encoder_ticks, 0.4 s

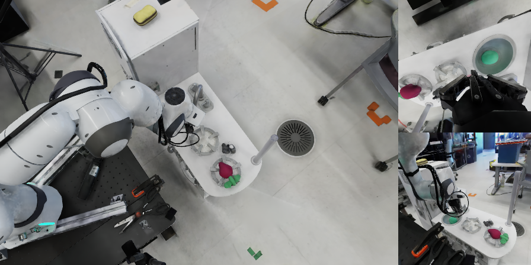R joints 2 68 1 -99 -21 174 41, 601 62 70, 12 0 -99, 29 96 3, 3. Camera 386 -348 1366, 17 26 -95, 84 -55 0
2068,2827,2059,926,1808,4029,2509,3

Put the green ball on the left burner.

2140,2869,2064,986,1827,4028,2523,62
